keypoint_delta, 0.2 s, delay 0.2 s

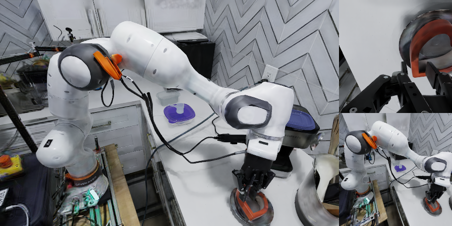R 232 513 274, -14 93 -34, 96 21 18, 33. Camera 602, -1 57 82, 100 2 0

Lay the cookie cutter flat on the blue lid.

R494524501497499498506500499
